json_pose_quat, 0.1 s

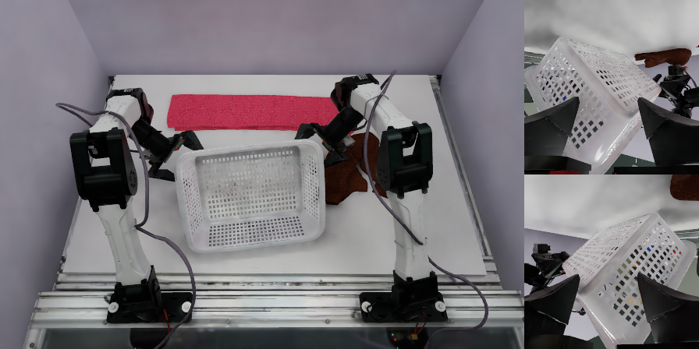R 359 -78 124, -37 62 -70, -79 -60 -11, 83. L 328 211 128, -26 -66 -71, 88 -46 11, 83. Camera -166 32 953, 50 0 -87, 0 -100 0
{"right": {"position": [0.359, -0.078, 0.124], "rotation": [0.218, -0.835, 0.388, 0.324], "gripper": 0.083}, "left": {"position": [0.328, 0.211, 0.128], "rotation": [0.239, 0.801, 0.461, -0.297], "gripper": 0.083}}

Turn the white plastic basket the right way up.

{"right": {"position": [0.371, -0.128, 0.139], "rotation": [0.239, -0.860, 0.369, 0.260]}, "left": {"position": [0.339, 0.255, 0.133], "rotation": [0.252, 0.816, 0.455, -0.251]}}
